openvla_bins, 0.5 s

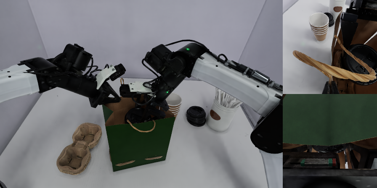R -2 64 589, -57 70 43, 20 63 -75, 77. L -83 16 605, 71 33 62, 37 56 -74, 3. Camera 676, 3 -75 -66

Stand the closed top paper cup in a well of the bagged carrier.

112 162 145 126 126 129 206 127 125 132 122 129 127 3
